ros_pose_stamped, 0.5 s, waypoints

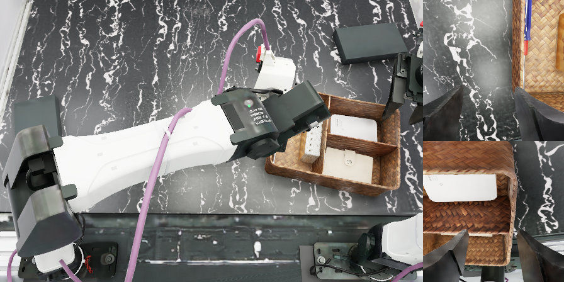R 281 -377 126, 9 2 -100, -22 -98 -4, 50. L 242 -85 127, 60 -14 -79, -21 -98 1, 52. Camera -4 -1 700, 36 1 -93, 0 -100 -1
right_pose: {position: {x: 0.2812, y: -0.3774, z: 0.1263}, orientation: {x: -0.993, y: 0.109, z: -0.044, w: 0.013}}
right_gripper: {position: 0.0504}
left_pose: {position: {x: 0.2425, y: -0.0852, z: 0.1270}, orientation: {x: 0.941, y: -0.097, z: 0.321, w: 0.041}}
left_gripper: {position: 0.0515}

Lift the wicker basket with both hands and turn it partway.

right_pose: {position: {x: 0.2748, y: -0.3916, z: 0.1255}, orientation: {x: -0.994, y: 0.106, z: -0.005, w: 0.001}}
right_gripper: {position: 0.0497}
left_pose: {position: {x: 0.2330, y: -0.1079, z: 0.1235}, orientation: {x: 0.948, y: -0.104, z: 0.301, w: 0.030}}
left_gripper: {position: 0.0503}
